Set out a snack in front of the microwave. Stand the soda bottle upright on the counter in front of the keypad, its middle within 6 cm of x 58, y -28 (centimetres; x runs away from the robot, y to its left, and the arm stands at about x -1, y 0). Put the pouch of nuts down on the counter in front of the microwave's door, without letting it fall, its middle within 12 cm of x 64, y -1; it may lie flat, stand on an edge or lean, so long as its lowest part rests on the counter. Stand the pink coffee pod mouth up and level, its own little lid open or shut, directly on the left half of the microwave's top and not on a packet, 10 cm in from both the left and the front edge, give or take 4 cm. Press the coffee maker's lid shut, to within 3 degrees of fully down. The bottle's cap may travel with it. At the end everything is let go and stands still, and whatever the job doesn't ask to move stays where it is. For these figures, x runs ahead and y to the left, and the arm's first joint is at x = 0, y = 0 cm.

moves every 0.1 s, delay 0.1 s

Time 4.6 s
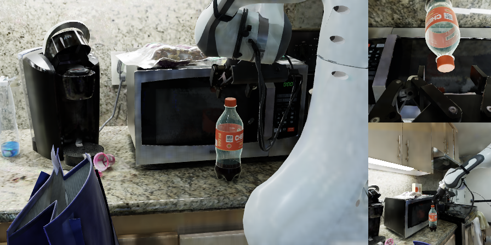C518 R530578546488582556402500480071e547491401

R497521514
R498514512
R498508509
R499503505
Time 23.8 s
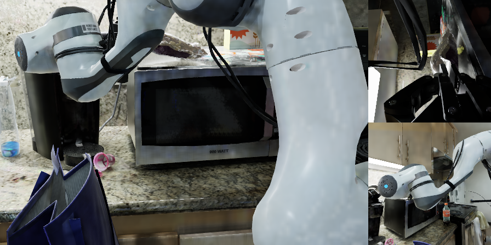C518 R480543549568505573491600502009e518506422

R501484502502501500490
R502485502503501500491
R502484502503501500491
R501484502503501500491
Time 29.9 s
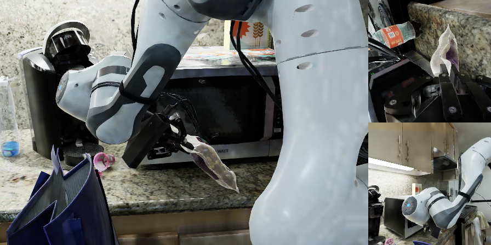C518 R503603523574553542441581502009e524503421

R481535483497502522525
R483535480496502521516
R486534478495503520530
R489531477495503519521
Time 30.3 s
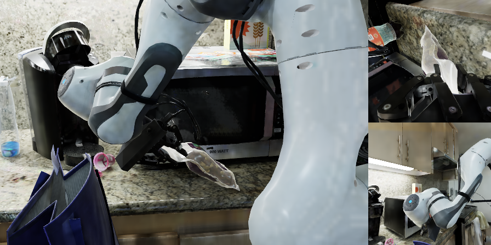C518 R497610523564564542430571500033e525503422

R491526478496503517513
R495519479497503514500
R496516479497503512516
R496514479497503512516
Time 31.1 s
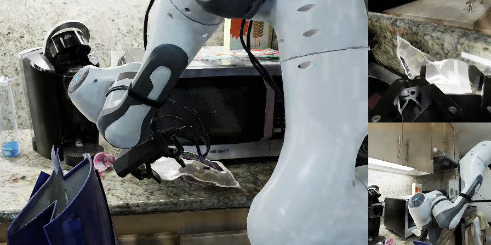C518 R493619521553575539419559497066e527503422

R497511480498503510500
R499508481498503508500
R500506482498504507500
R501504482498504507500
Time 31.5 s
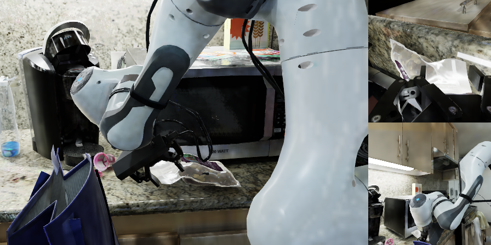C518 R492621520550577539417556496066e527502422

R501504483498504507500
R501504483498504506500
R502503485499503505500
R501502489499502503500
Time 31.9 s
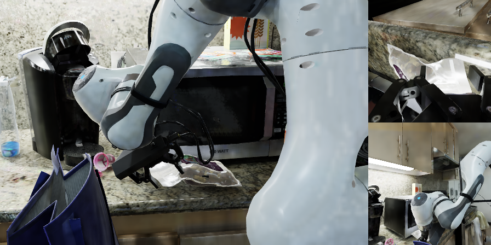C518 R492622518548579537415553497066e528502421

R501501493
R500501497
hold
R499503501
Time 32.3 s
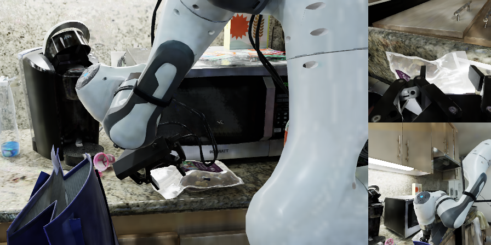C518 R493621515547581536414551498066e529500420

R499503502
R499502502
R499502502
R499502502
R499502502
R499502502
R499502502
R499501502
R499500503
R499500503
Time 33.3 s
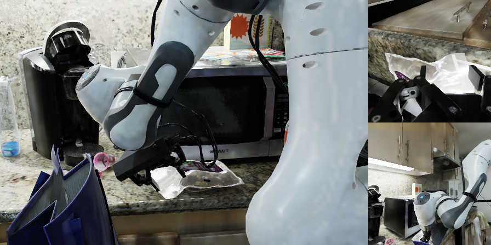C518 R493622515547581536414551498066e529501420

R499499503
R499500502
hold
hold
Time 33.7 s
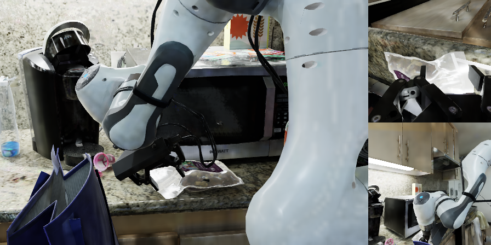C518 R492622515547581536414551498066e529501420

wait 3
R495479503501502503508
R488459507502505506508
R480451517503509510506
R475449525503511512500
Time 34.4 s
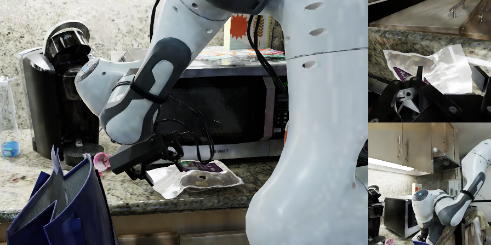C518 R490618518544582535412547502074e529501420

R474464531503512512500
R473480534502512511500
R474493535501511510500
R470503536501512510500
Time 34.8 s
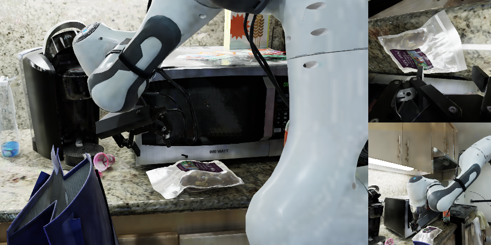C518 R481606527536586535407534513074e529501420

R467507536501513510500
R467508534501512510500
R463510531501512510500
R459511528501511509500
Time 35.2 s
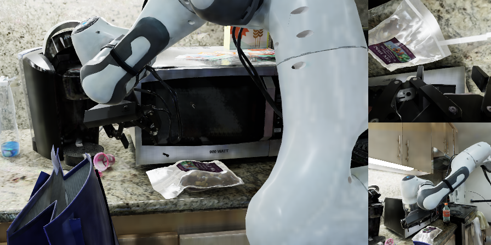C518 R473607537530590533405523522074e526507429

R457512525501511509500
R455514523501511508500
R455514523501511508500
R457514522501510507500
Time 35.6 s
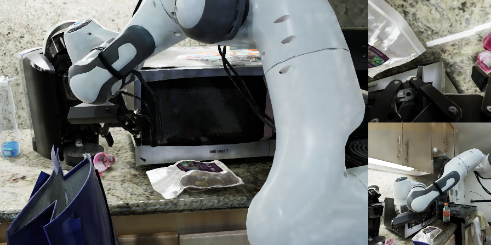C518 R461610544523592532406513531074e521515436

R468510517501508505500
R473509515501507504500
R477507513501507504500
R479505511501507504500
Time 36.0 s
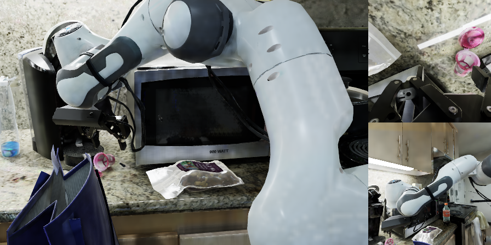C518 R451614549519593533407506537074e516523441

R481504509500506503500
R484503507500505502500
R486502505500505501500
R487502504500504501500
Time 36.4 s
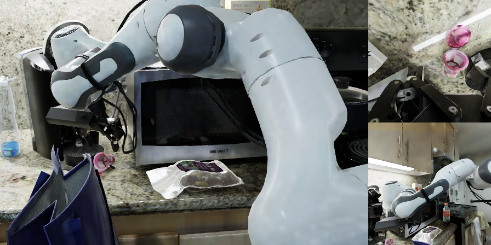C518 R446616552516593533408502540074e514528443

R488502503500504501500
R489502503500504501500
R490502503500504500500
R493501501500504500500
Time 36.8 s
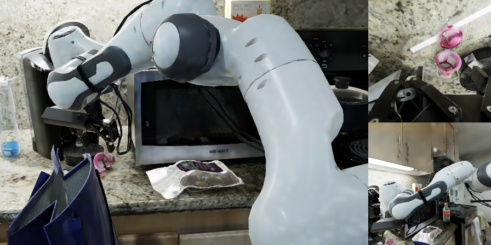C518 R443617554515593533409500542074e512531444

R495500499500503499500
R497499498
R498498497
R499498497
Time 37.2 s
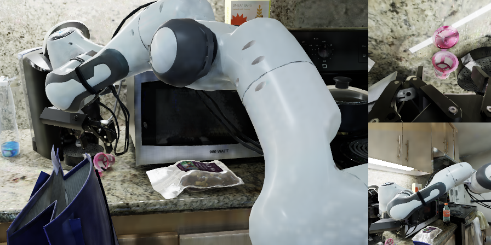C518 R442617554514593533410499543074e511533445

R499498497
R499498497
R499499498
hold
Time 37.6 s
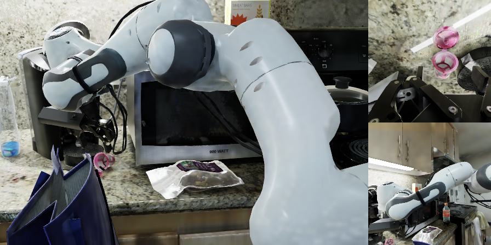C518 R442617554516593532410500544074e510533444

hold
hold
hold
hold
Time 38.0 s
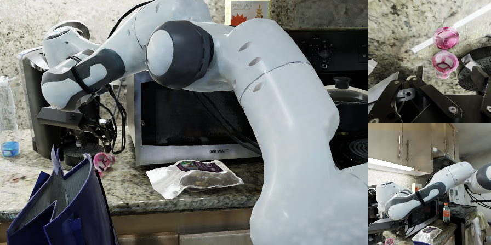C518 R442617554516593532411500545074e510533444

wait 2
R500504501502501505491
R501508503505503510491
R502513504508504514494
R506515501509504516500
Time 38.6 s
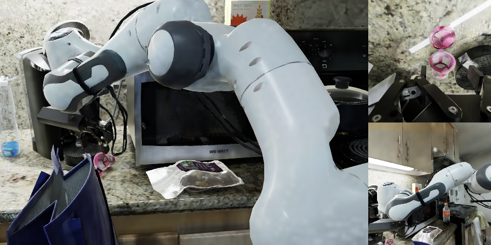C518 R440618555512593534412495546065e511533445

R509514497509504516500
R510511494510504516500
R509511494507503511500
R508514495505501506500
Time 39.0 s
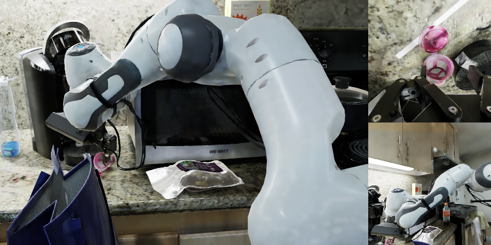C518 R441624559499591541417476550065e515531445

R506514496503499502500
R503513499
R501509499502498500500
R500506500502498500500
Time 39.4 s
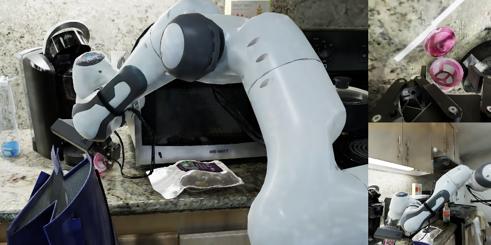C518 R442628559497591542419473551065e516530446

R499502500503498500500
R499500500503498500500
R499499500503498500460
R499500500503498500460
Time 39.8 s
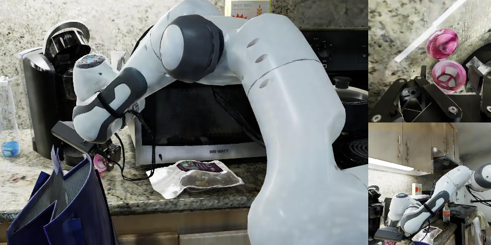C518 R442629559497591542418473551063e516531446

R499500499502499500460
R500501498501499501460
R501502498501499500460
R502501498500500500460
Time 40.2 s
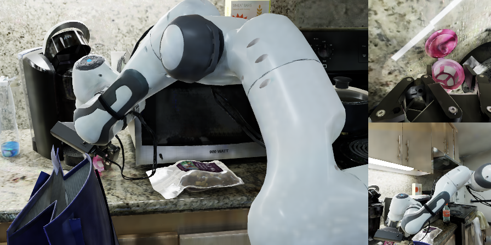C518 R442629559496590544418472549050e516531446

R503501497500500500460
R503501497
R503501497
R503501497
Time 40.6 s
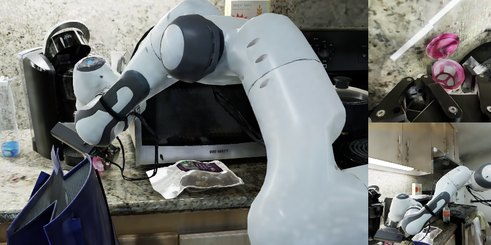C518 R442629559495589545418471549050e516531446

R502501497
R503480485
R504460472
R503460474
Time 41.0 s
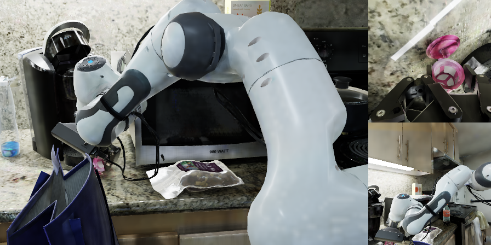C518 R442628558495589545418471549050e517529445

R502465480
R501479487
R499490492
R498495496
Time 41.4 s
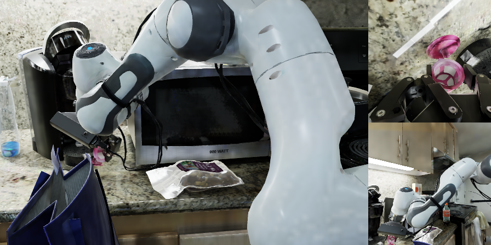C518 R444620553496589546418471549050e519521440

R497495499
R496494500
R496495501
R497496501
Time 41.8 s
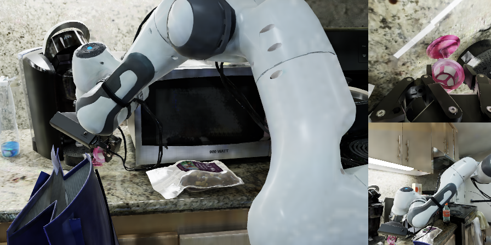C518 R444620552496589545418471549050e519521440

R498498502
R499499503
R499500503
R499501503
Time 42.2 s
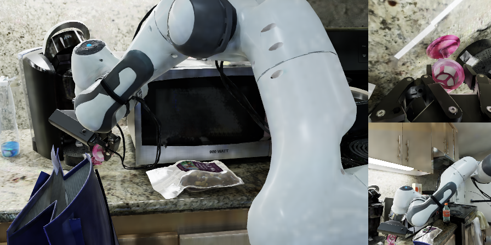C518 R444619552496589545418471550050e519520440

R498501502
R498502502
R498502502
R499502502
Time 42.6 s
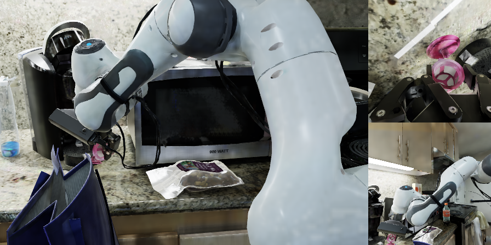C518 R444618552496589545418471550050e519520440

R499503501
R499502501
hold
hold
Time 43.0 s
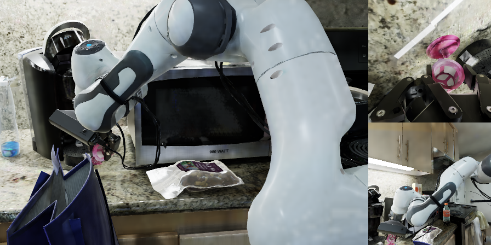C518 R443619552496590544418472549050e519521440

hold
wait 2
R503482496497505506490
R506464492495510512490
R510447488493514516490
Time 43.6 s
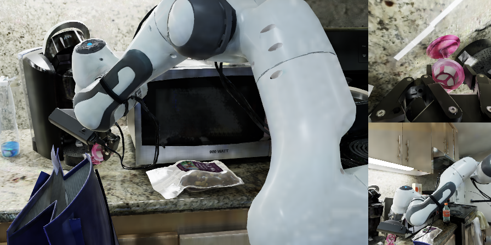C518 R443618552494590543420470552050e520520440

R515436484493515517490
R518434479492516517490
R519437474492516516490
R520440472492517516490
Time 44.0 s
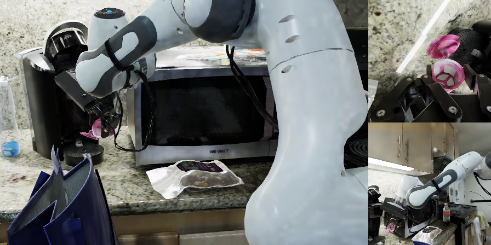C518 R444600552482591538436460566050e526513436

R520442471492517516490
R520443471491518517490
R521444472491518517490
R521444473491519517490
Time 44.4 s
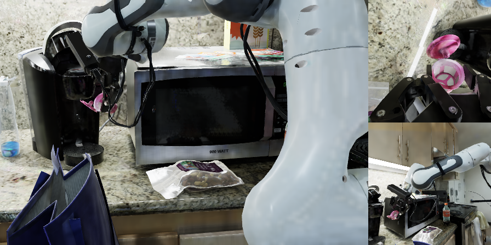C518 R446581548470589534455455578050e532505429

R522444474491519517490
R522446475491520517490
R522447477490520517490
R526453485490520516490
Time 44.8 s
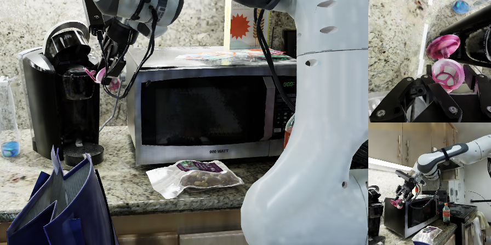C518 R449562544457585532477456587050e536499420

R529459494490520516490
R533469507490520516490
R535476517490520516490
R529486517491516512490
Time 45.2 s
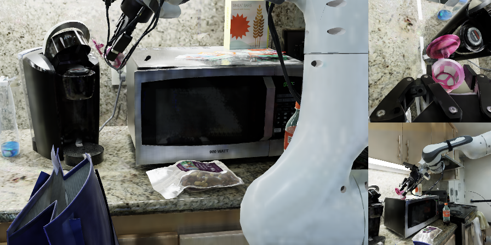C518 R455549544448579532499461592050e539496415

R529491523492514511490
R528493529492514511490
R529495536492514512490
R531496541492514513490
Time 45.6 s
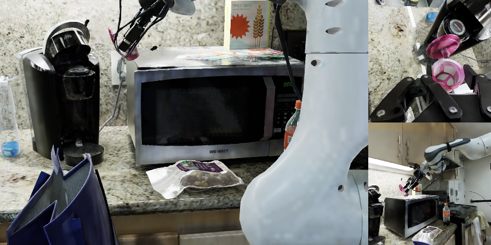C518 R463545551443574534514468594050e541497416

R531497544492514513490
R531497545492513513490
R522498533493510510490
R522497533493510510490
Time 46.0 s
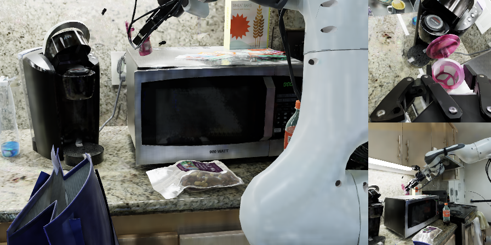C518 R471543563438569537527475593050e543500423

R522496535492511511490
R526495540492513512490
R522497532493510510490
R523500534493511510490
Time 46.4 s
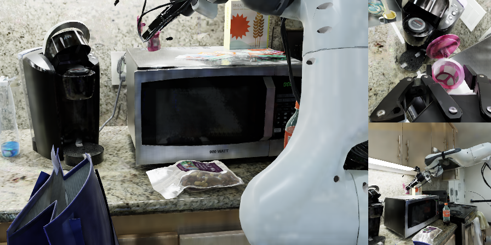C518 R477542572434565539537482591050e545504430

R522502534493511511490
R523502534492511511490
R518503526493509508490
R513510518494508507490
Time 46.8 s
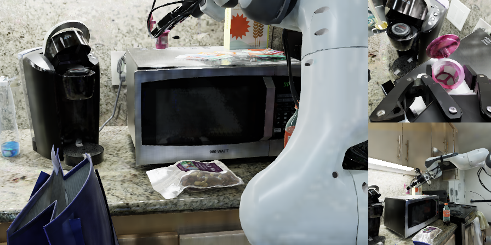C518 R482542581432560542545490589050e546509436

R507514511495507506490
R505517507495507506490
R506516506496507504490
R507516505496507503490
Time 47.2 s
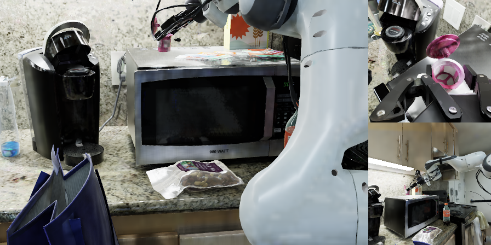C518 R483545584430557542548496587050e547511439

R507515503497507503490
R507513502497506502490
R506513500498506501490
R506514500498505500490
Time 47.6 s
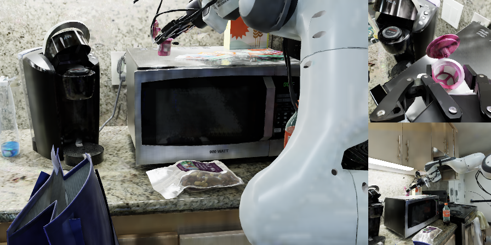C518 R483548586429556542551499586050e547512440

R506514499498504500490
R505512499499504500490
R505509499499504499490
R506507499499504499490
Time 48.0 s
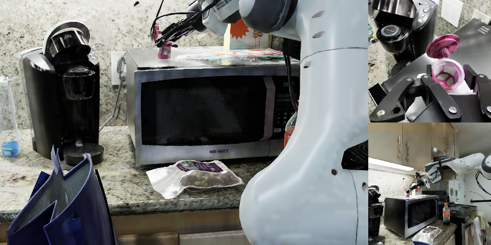C518 R484550586429556543551500586050e547512440

R505506499499503499490
R505506499499503499490
R505506499499503499490
R505505499499503499490
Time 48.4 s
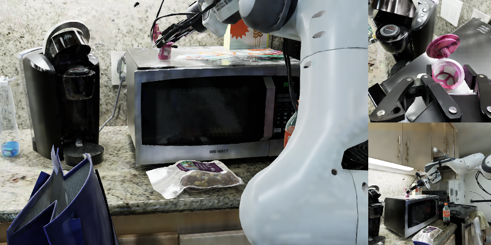C518 R484550586429556543552500585050e547512440

R504504498
R503501497
R502501496
R502501497
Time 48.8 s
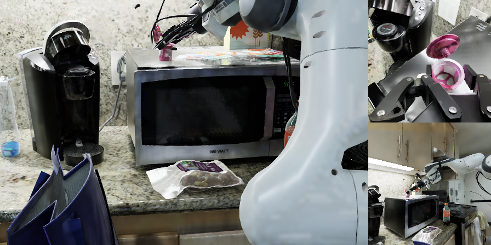C518 R485551586430556544553500585050e547512440

R501501497
hold
hold
hold
